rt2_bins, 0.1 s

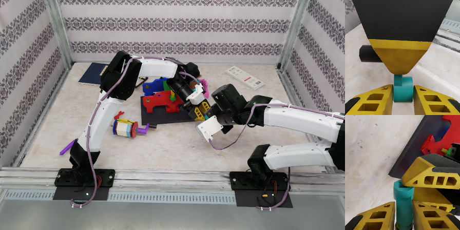R 183 -142 133, 65 33 -68, 41 59 69, 16. L 207 -121 113, -60 -65 -47, -63 74 -22, 17. Camera -534 -14 820, 73 2 -69, 2 -100 0

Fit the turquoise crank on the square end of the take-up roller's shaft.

0 128 128 127 127 128 128 255 128 128 127 129 128 128 255
